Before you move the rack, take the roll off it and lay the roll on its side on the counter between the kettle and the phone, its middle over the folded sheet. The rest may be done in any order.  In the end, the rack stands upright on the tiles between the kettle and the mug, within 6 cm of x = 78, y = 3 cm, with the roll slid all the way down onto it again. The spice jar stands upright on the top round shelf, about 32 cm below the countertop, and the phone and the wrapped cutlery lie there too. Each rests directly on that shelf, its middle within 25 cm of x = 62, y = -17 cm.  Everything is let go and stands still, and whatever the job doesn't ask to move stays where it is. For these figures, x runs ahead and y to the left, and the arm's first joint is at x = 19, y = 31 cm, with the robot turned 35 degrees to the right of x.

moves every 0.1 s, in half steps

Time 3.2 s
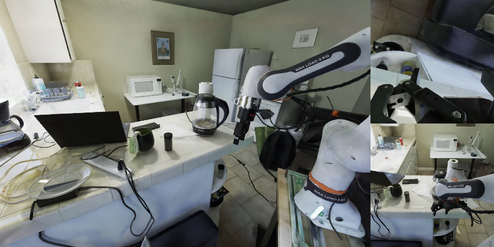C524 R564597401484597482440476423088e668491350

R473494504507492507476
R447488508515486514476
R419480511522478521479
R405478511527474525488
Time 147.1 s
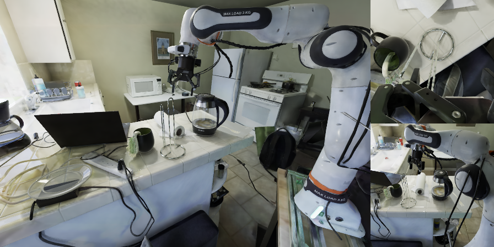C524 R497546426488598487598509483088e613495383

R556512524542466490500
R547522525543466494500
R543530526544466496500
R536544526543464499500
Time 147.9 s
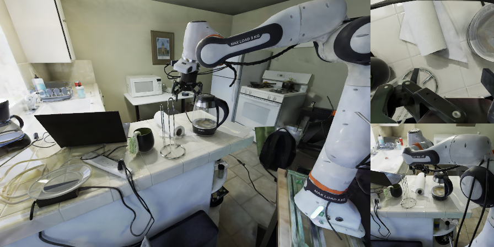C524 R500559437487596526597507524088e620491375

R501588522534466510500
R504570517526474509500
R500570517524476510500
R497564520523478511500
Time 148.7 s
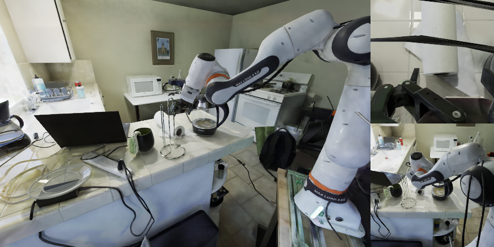C524 R494578442470586542586505551088e620491376

R494536512506496508500
R494532509504498509500
R497528510503500508500
R499526508503500508500
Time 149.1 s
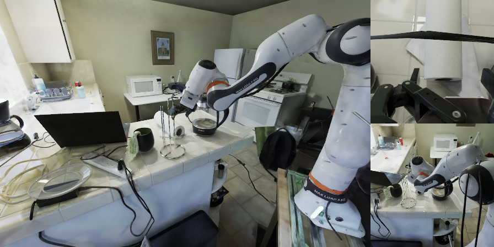C524 R492582443466583544583504555088e618492378

R499524506500500507500
R499524506500500507500
R501522504500502507500
R503516505500504507500
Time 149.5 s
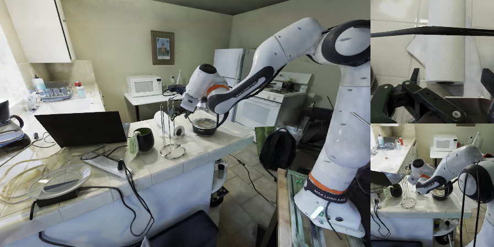C524 R491584444464582544581504558088e617493379

R507512503499506506500
R507508500496506505500
R507506500496506505500
R507504500496506505500
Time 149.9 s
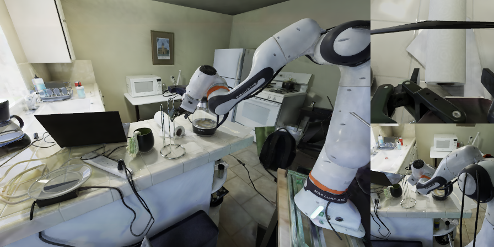C524 R490585444463582545581505558088e617493380

R509506499496506505500
R509506499498506504500
R508504497
R505500497
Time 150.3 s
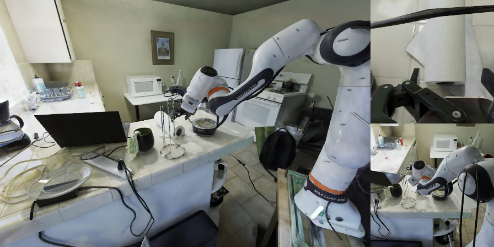C524 R491586444463582544583507556088e617493380

R503496498
R503494500
R504494502
R504494502
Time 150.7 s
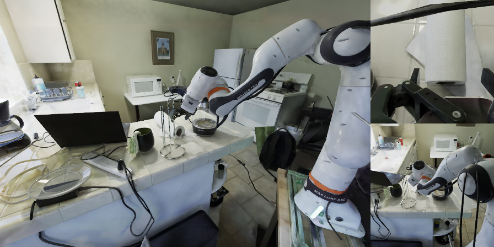C524 R491586444463582544583507556088e617493379

R504496499
hold
hold
hold
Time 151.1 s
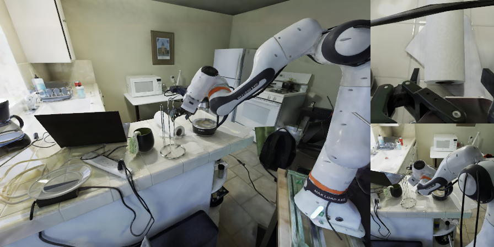C524 R492586444463581545583507556088e617492379

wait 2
R490524510
R481548518
R475568523
R467578523
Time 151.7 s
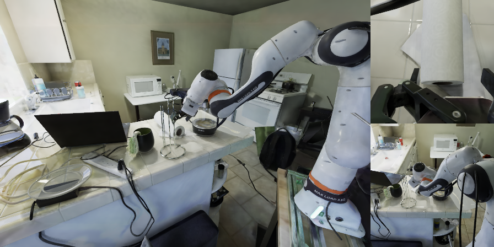C524 R492591445464581546583505556088e616493381

R465562520
R464554518
R466542514
R469538512
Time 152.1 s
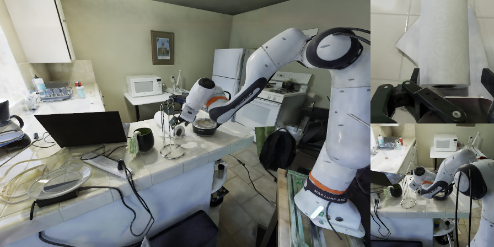C524 R491598447464582545583506556088e612496385

R473528510
R474524511
R476524512
R478526511
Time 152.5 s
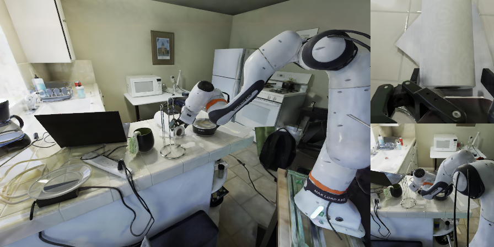C524 R490601447464582545583506556088e610497386

R479528512
R478528511
R478528511
R478522511
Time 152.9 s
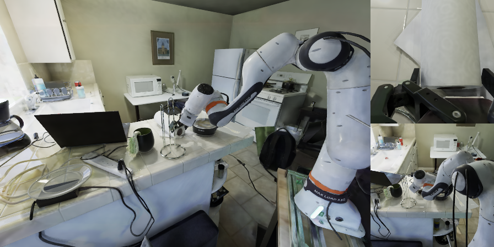C524 R490604447464582545583506556088e609498387

R478516511
R478510511
R478506511
R481506508
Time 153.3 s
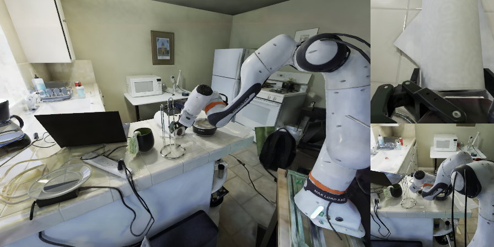C524 R489605448464582545583506556088e608499388

R486506505
R492504503
hold
hold
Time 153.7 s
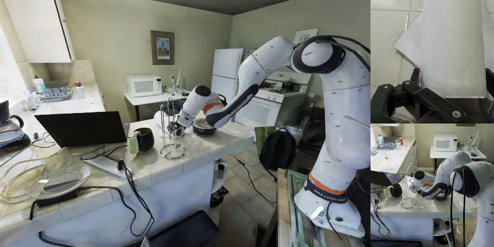C524 R487606449463582545583507556088e606500389

R502496499
R503496498
R503498498
R504498499
R504498499
R504498499
R504498499
R504498499
R504498499
R504498499
R504498499
R504498499
R504498499
R504498499
R503500498
R503500498
R503502498
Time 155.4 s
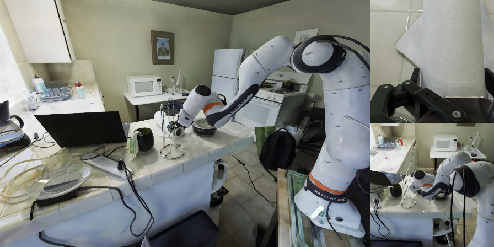C524 R487606449463581545583507556088e607500389

hold
hold
hold
hold
R500500500499498498460
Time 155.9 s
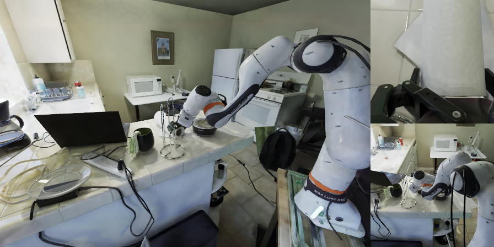C524 R487606448463581545583507556087e607500389

R500498500499498498460
R500500500499498498460
R500504500499498498460
R500504500499498498460
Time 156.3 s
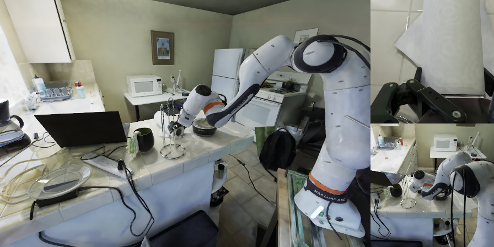C524 R487605448463581545583507556081e607500389

R500504500499498498460
hold
hold
hold
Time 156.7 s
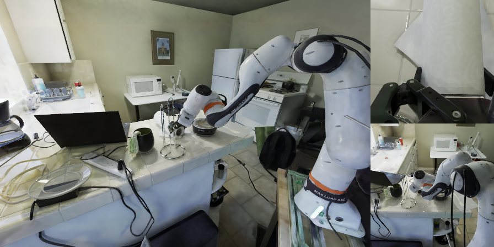C524 R487606449463582544582506557081e607500389

R499470498
R499438498
R500404500
R504378502
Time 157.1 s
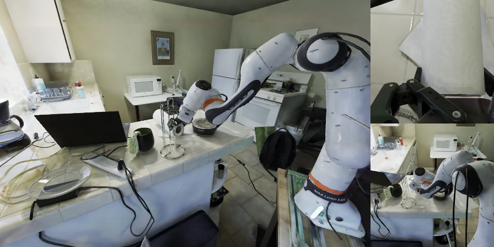C524 R487599448462583542582508557081e610498387

R512364496502508499490
R517362493500512497490
R531356478497522495490
R541350468491528494490
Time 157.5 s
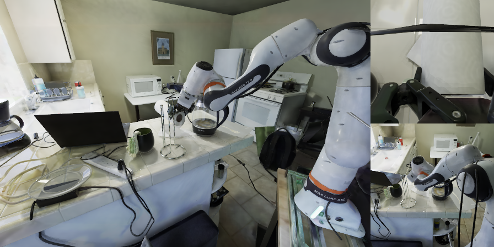C524 R489580446466584542586508551081e616493380

R541350461482536498490
R536352460474538501490
R523362467469538505490
R512372475464536508490
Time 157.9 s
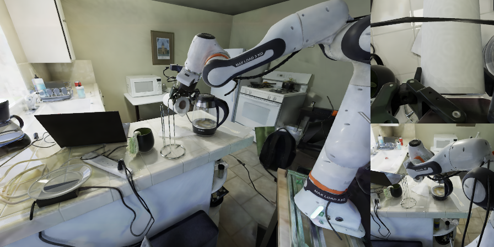C524 R495560439473590536593515533081e623489372

R499382481462536512490
R491388487459536514490
R486390490459536514490
R481392491457536516490
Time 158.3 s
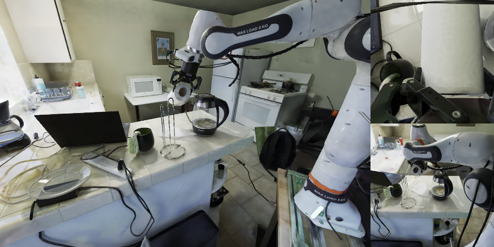C524 R495544434471594520596526514081e624489371

R478392493456538517490
R475394493456538517490
R475396496456538517490
R475396496454538515490
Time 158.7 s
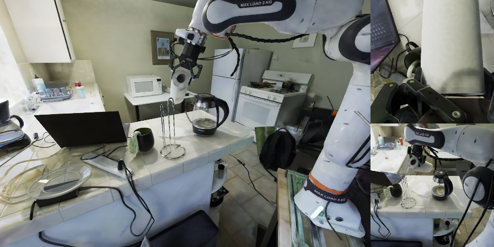C524 R494529430465594504593535492081e623490374

R475396496454538515490
R476396497454536515490
R476396497454536515490
R478394496453536514490
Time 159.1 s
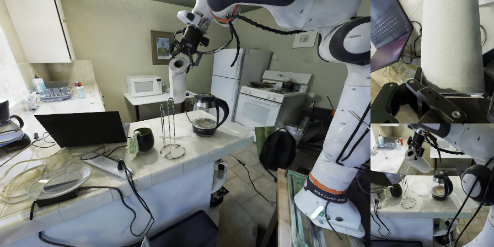C524 R491515427456589490587539469081e621491377

R478394496453538514490
R480394497453538514490
R480396497453536514490
R483396497453536514490
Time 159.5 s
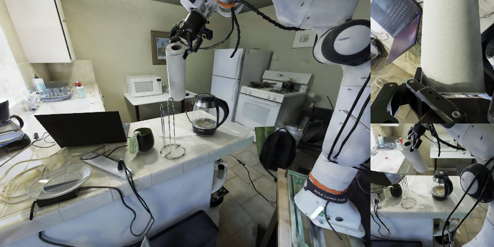C524 R489500424446581478577536447081e619492380

R484396494452536512490
R484398492452536512490
R484398484451536510490
R483400480451534510490
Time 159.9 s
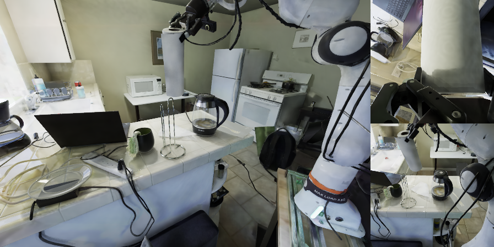C524 R486485420436570469564527428081e619493382

R478402462452534505490
R471404449451534500490
R469434439459528494490
R466460438467522491490
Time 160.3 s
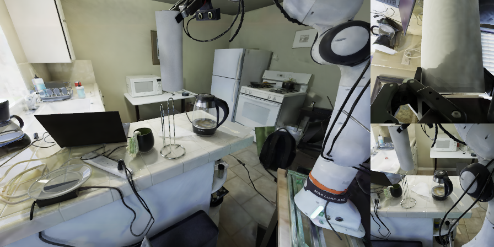C524 R484473411431562463554510417081e618493381

R466482448474516491490
R472492471483512493490
R480504492489510495490
R486514508493510497490
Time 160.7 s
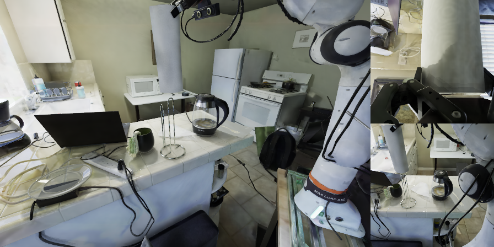C524 R482473404432562460552502415081e617493380

R488520514494510499490
R489522513497508500490
R495522511497508500490
R500520510500508500490
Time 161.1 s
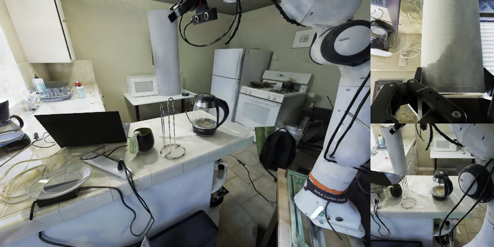C524 R480476404432561459552500414080e618493380

R505518511502508499490
R508518511503508500490
R508510511503506500490
R506506513503506500490
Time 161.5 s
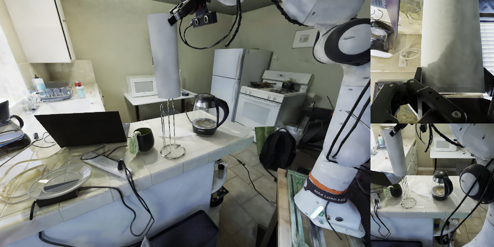C524 R480478404432561459551500414081e619492379

R506502513503506500490
R505500514503506500490
R505500514503506500490
R505500514502506499490
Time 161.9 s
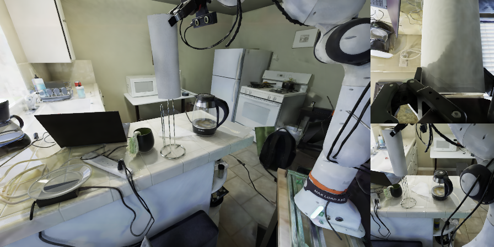C524 R480478405432561460551500414080e619492378

R505500511
R503500508
hold
hold
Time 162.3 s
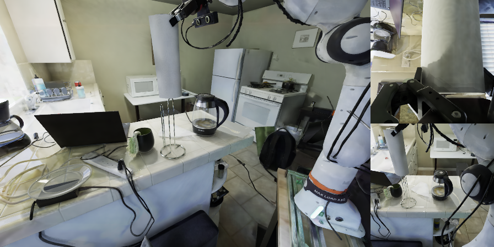C524 R481478406431561461550501413080e620491378

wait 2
R497506500
R499512498503502498490
R499514498
R500518500
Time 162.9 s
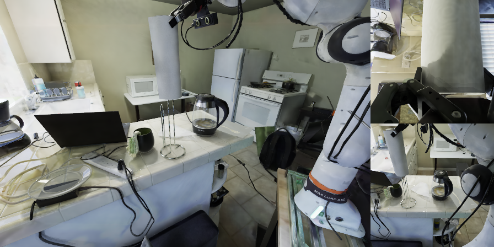C524 R480480405431561461549500413080e620491377

R501520502
R501518502
R503520500
R503520500
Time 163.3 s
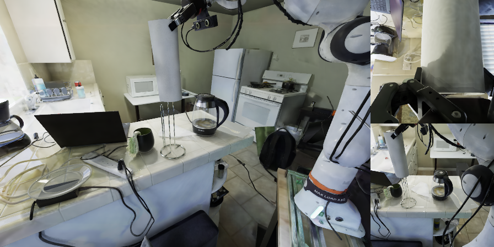C524 R480482406431562462548500412080e621491376

R503516500
R503516500
R503518500
R503516500
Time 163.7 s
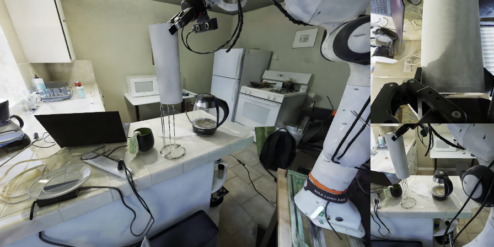C524 R480485406432563463548500412080e622490375

R503516498
R503514498
R502512496
R502514496
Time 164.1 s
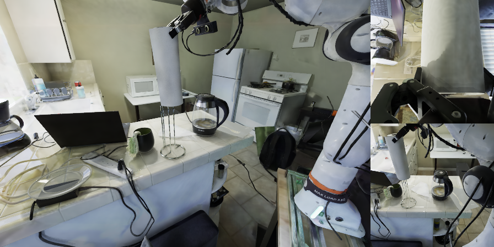C524 R481487406432563464547501412080e623490374

R502516496
R502512496
R503512498
R503512498
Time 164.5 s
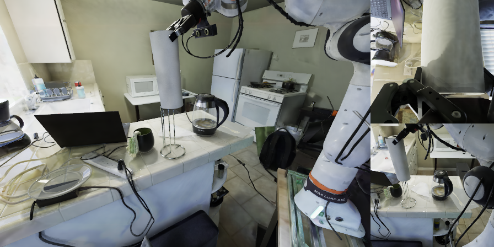C524 R481490406432563464547500412080e624489373

R502510496
R502506496
R502502496
R502498496
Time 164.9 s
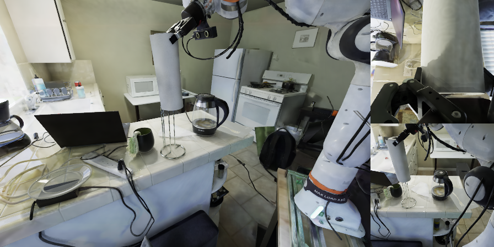C524 R481491406432564464547501412080e624489373

R500496497
R500496497
R500496497
hold
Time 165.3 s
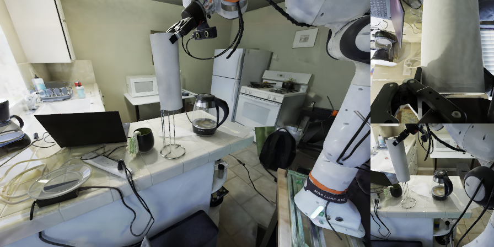C524 R481491406432563463548501412080e624489373

hold
hold
R503524500
R502548499
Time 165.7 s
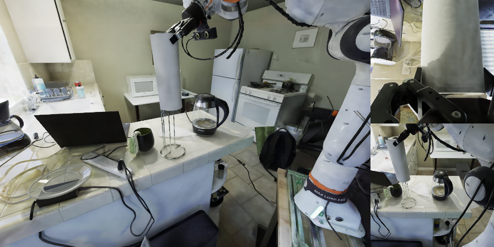C524 R481492406431562462549501413080e625489372

R503568500
R503578500
R504582499
R506580498
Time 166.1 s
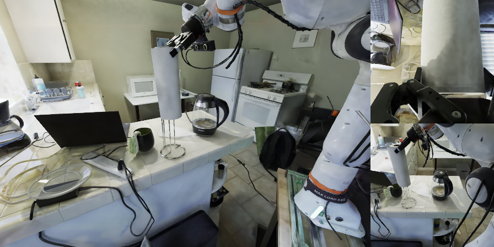C524 R480504406432562462549501413081e626488371

R506578498
R508578497
R508576497
R508576497
